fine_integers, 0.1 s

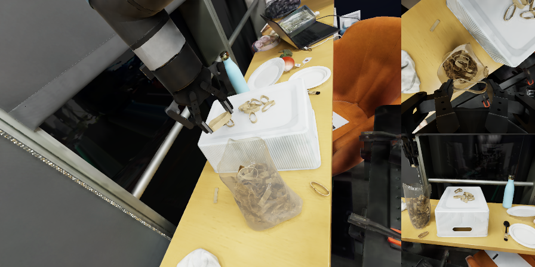R 563 151 360, -5 -10 -99, -43 -90 11, 49. Camera 303 371 583, 69 -44 -57, -72 -51 -48
56347,15107,35989,29585,-6745,-356,4949

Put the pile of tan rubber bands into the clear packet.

56846,15903,27177,30213,-6789,-270,3543
